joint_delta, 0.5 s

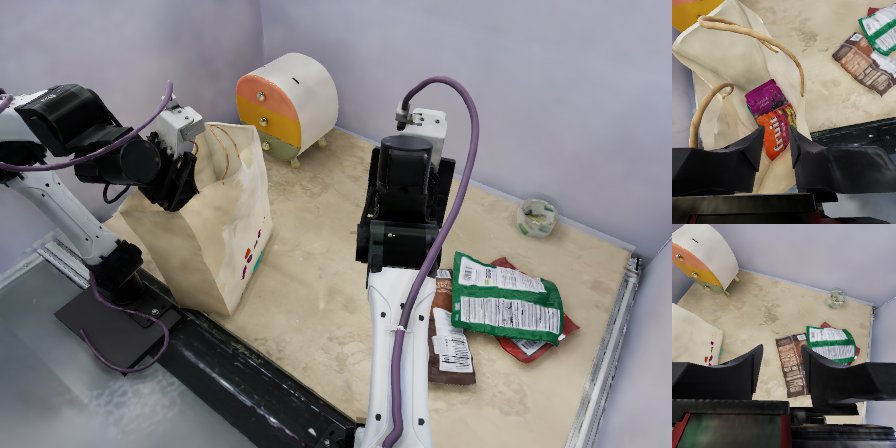R joints 29 57 69 -32 9 4, 294 -166 343, 88 32 -36, 34 -94 0, 61. L joints -81 58 76 -87 -50 -59, 136 171 289, 79 -10 -61, -17 -98 -6, 37. Camera -184 -364 819, 56 39 -73, 58 -82 0

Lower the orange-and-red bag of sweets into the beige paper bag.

R500500500500500500499 L421448430589356615501
